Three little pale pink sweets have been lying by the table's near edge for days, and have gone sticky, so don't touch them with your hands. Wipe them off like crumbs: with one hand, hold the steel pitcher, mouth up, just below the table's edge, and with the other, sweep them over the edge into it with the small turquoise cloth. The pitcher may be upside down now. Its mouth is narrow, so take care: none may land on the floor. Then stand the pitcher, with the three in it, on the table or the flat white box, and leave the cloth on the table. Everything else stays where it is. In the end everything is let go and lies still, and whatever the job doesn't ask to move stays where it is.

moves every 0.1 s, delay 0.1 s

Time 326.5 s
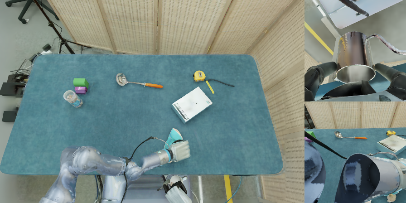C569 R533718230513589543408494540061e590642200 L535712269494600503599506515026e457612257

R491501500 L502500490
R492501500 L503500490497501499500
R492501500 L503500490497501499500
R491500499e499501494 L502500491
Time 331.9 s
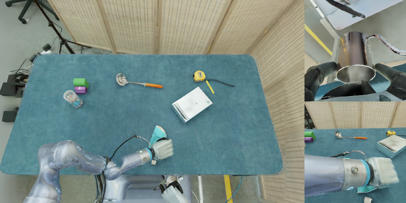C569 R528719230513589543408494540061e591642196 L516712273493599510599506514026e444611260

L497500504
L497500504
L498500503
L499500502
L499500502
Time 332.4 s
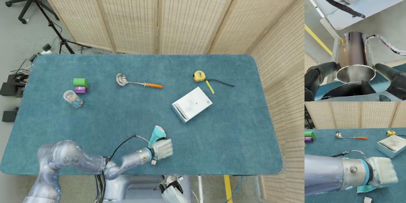C569 R528719230513589543408494540061e591642196 L515712273492599510599506514026e444611260

hold
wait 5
R485500499 L502499499502503500500
R470500499 L504499497505506500500
R460499499 L506500495506507500500
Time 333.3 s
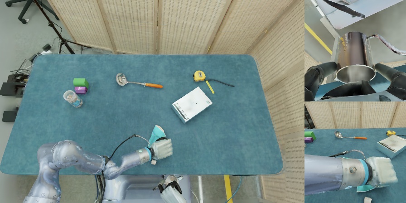C569 R525719230514589544408495539061e589643195 L515712274492599513599506512026e444611260

R477499500 L505500495503504500500
R479500500 L504500489499503500500
R476501500 L504500484497502500500
R472499499e487507488 L504500483496502500500
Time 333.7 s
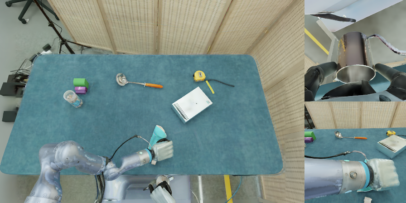C569 R514719230514589544408495540061e584646194 L516712272493598517600506508026e445611260

R479500500e490505488 L503500485496502499500
R483499500 L503500487497502500500
R489499500 L502500491
R495500500 L502500490497501500500
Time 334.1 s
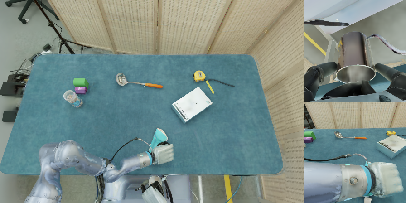C569 R507719230513589543408494540061e581648191 L516712268493599514600506506026e445611260

L502500488496501499500
L502500487496501499500
Re501498492 L502500488496501500500
Re501498491 L502500488496501500500
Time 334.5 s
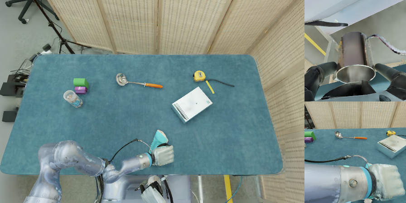C569 R506719230513589543408494540061e580649191 L516712266493599511600506506026e445611260

L502500488496501500500
L502500488497501500500
L502500490
L502500493
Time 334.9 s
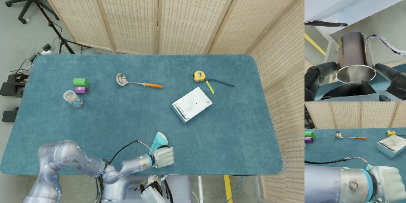C569 R506719230513589543408494540061e580648189 L516712263493600507600506506026e445610260

L503500494
L503500495
L503500495
L503500495
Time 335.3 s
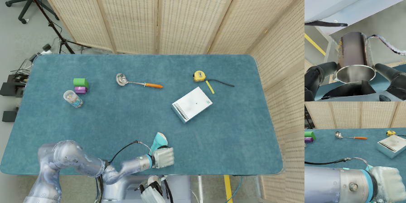C569 R506719230513589543408494540061e580648188 L516712263493600507600507506026e445610260

L502500496
L501500497
L501500498
hold
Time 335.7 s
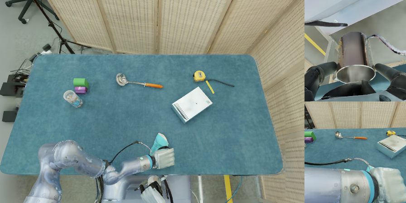C569 R506719230513589543408494540061e580648188 L517712262493600506600506505026e445610260

hold
hold
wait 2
L500499492497500500500
L500500485494500499500
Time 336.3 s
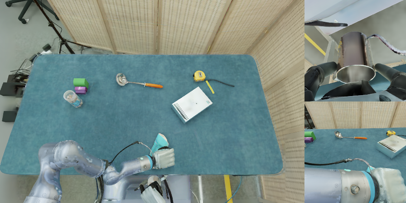C569 R506719230513589543408494540061e580648188 L517712262493600506600506505026e445611260

L499500483493500500500
L499500484493500500500
L499500483493500500500
L499500484494500500500
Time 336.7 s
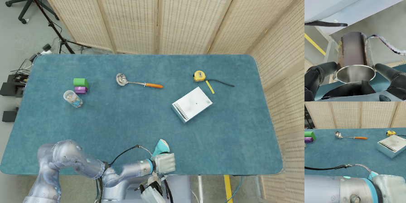C569 R506719230513589543408494540061e580648188 L517712254494600495600506504026e444610260

L499500484494500500500
L499500484494500500500
L500500492496500500500
hold
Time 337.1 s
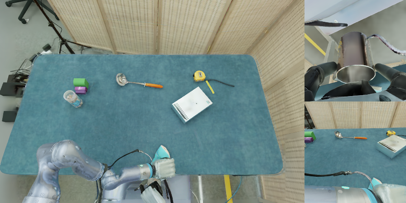C569 R506719230513589543408494540061e580648188 L517712246494599485600506503026e444611260

L497499519507499500500
L493499534512499500500
L494500530509498500500
L487500529510499500500
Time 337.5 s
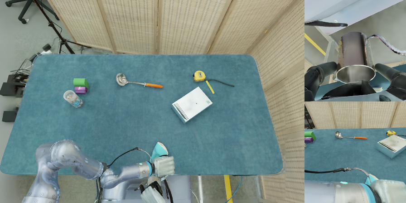C569 R506719230513589543408494540061e580648188 L516712252494600493600506503026e443610260

L480500531512499500500
L483500526509499501500
L482500525508499501500
L478500529510499500500
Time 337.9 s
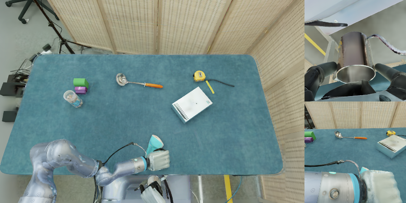C569 R506719230513589543408494540061e580648188 L511712261494600505600506503026e440610261

L481500525508498500500
L490496514504499501512
L496492507502500501512
L499472505501499500526
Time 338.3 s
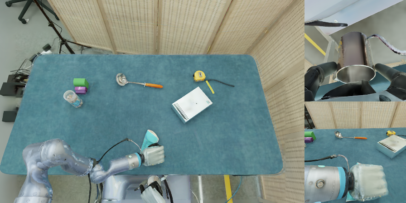C569 R506719230513589543408494540061e580648188 L505711267493599513600506504029e436608261

L500454505501499499523
L501467506502499499511
L500488506
L500498504
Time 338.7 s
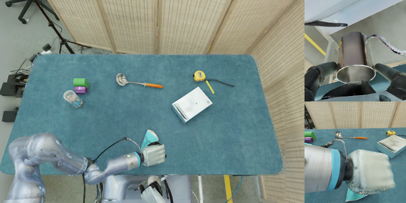C569 R506719230513589543408494540061e580648188 L505700267493599513600507505050e436599263

L500498505
L500498505
L500498505
L500498504
L500499503
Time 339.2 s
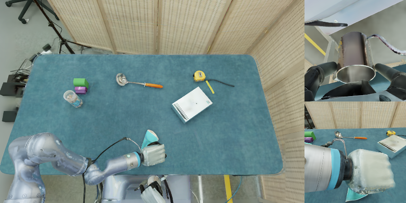C569 R506719230513589543408494540061e580648188 L505699267493599514600507505050e436599263

hold
hold
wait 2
R509490495 L486495500499500499511
R517480490 L472490501499500498511
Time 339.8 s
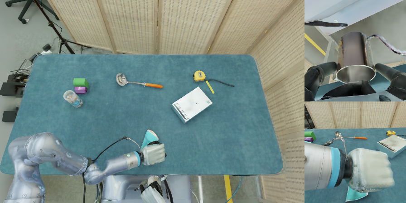C569 R506718230513589543408494540061e581648188 L504699268493599514600506505052e434598263

R517481489 L469492502499500499507
R509476494 L470492502499500500511
R502468497 L468490501500500500511
R499468497 L469491502500499499507
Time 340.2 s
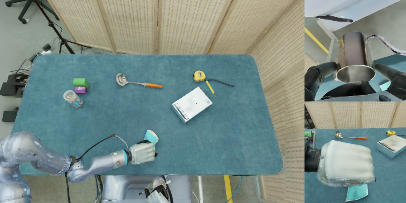C569 R511708227514589544408494540061e589642187 L493695268495599512600504505063e425594262

R501469498e515484491 L469491501499499499512
R502467499e515483491 L468490501499500499511
R502468501 L470491502500500499507
R508480511 L468491503500500499511
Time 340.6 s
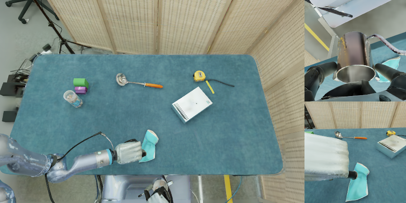C569 R512694227514589544409494540061e595636185 L480691268497599511600502505073e416588259

R516490522 L466490502499500499511
R518494525 L469491503500500500507
R516497525 L470491502500500500511
R518501527 L469491502500500499510
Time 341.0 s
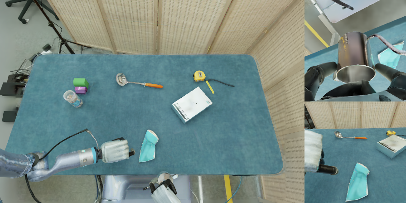C569 R518689236513589543409494540061e601630190 L468687269499600509600501505083e410583256

R518501528 L469492502500499500506
R518500528 L482495501
R518500528 L495499501
R518500527 L500500500
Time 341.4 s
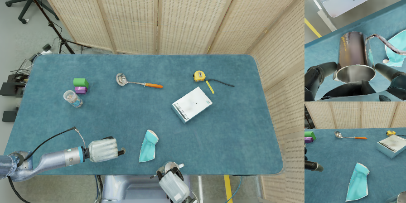C569 R524690245513590543409494540061e605625199 L459684269499600509600501506088e406580254

R510501516
R508504512
R508507513
R510506514
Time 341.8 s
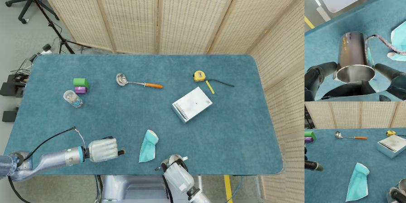C569 R529690253513590543409494540061e607621205 L459684269499600509600501506088e406580254

R508504512
R506503510
R504502506
R501504502
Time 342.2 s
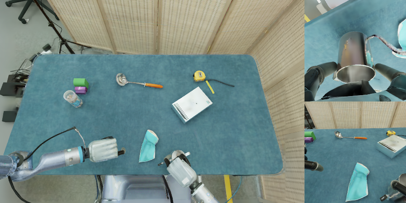C569 R533692258513589543408494540061e607620209 L459684269499600509600500506088e406580254

R500506501
R498506500
R498506500
R499506500
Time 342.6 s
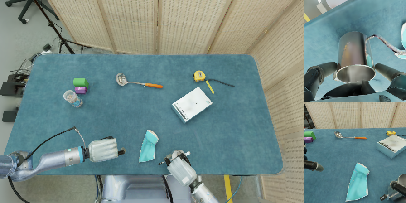C569 R533695258514589543409495540061e607621209 L459684269499600509600500506088e406580254

R499505500
R498502500
R498500499
R498500499
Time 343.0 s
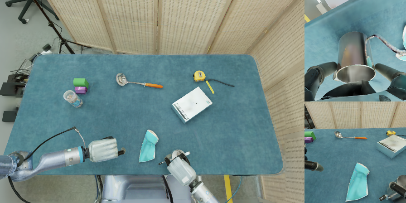C569 R533696259514589543409495540061e606622209 L459684269499600509600500506088e406580254

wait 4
R500500500500500500540
R500500500500500500540
R500500500500500500526
R500500500500500499506
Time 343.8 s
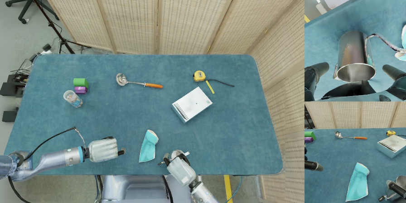C569 R533696259513589543409494540087e606622209 L459684269499600509600501506088e406580254

hold
hold
hold
R499485493
R498469485
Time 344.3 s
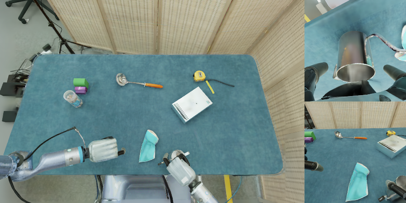C569 R533695258514589543408495540089e607621208 L459684269499600509600501506088e406580254

R509466484
R520469487
R528470491
R529470492
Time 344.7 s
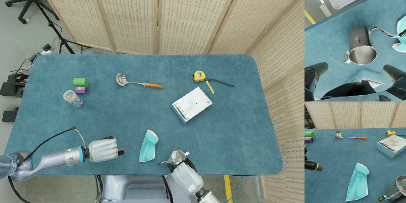C569 R536683253513589543409494540089e611611206 L459684269499600509600501506088e406580254

R519483496
R507495499
hold
hold
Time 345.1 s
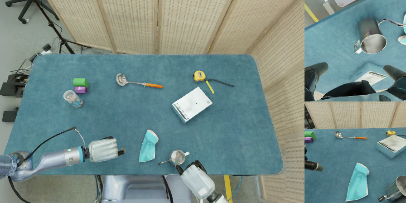C569 R543676251514589543409495540089e613600205 L459684269499600509600501506088e406580254

hold
hold
hold
hold
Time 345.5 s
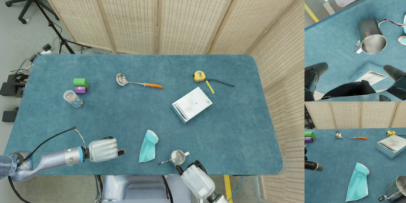C569 R543676251514589543409495540089e613600205 L459684269499600509600501506088e406580254

hold
hold
hold
hold
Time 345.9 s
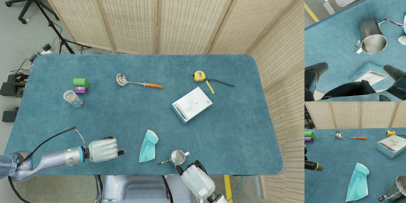C569 R543676251514589543408495540089e613600205 L459684269499600509600501506088e406580254

hold
hold
hold
hold
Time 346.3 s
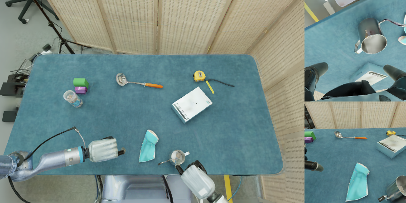C569 R543676251514589543408495540089e613600205 L459684269499600509600501506088e406580254

done
